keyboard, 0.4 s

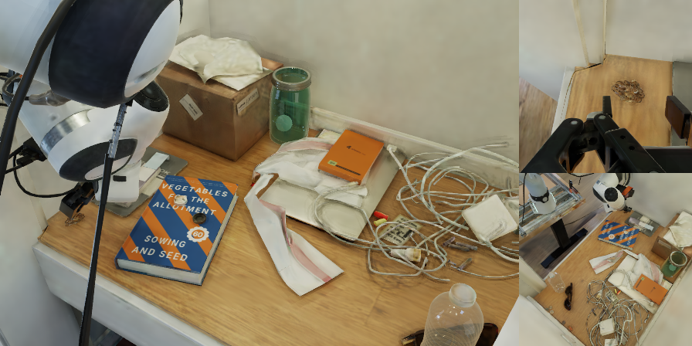R -337 608 678, -53 82 23, 39 -1 92, 55. Camera 662, 0 62 78, 100 0 0

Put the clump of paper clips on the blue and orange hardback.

> a7 f12 w2 x1
